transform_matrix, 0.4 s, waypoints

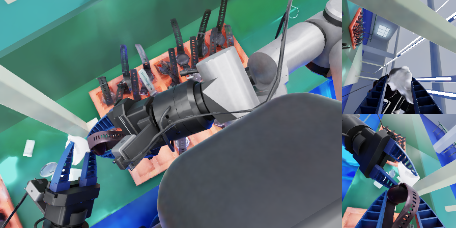R 264 111 320, 22 84 -49, 87 6 49, 44. L 272 146 330, 71 -66 25, 14 47 87, 43. Camera 129 26 897, 19 -12 -97, -52 -86 0
right matrix: -0.442 0.868 0.225 0.264 0.537 0.056 0.842 0.111 0.718 0.493 -0.491 0.320; gripper: 0.044
left matrix: 0.692 0.137 0.708 0.272 0.583 0.472 -0.661 0.146 -0.426 0.871 0.247 0.330; gripper: 0.043

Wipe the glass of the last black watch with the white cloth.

right matrix: -0.435 0.872 0.223 0.263 0.545 0.058 0.836 0.110 0.716 0.486 -0.501 0.317; gripper: 0.000
left matrix: 0.697 0.134 0.704 0.270 0.578 0.477 -0.662 0.137 -0.425 0.869 0.256 0.316; gripper: 0.000
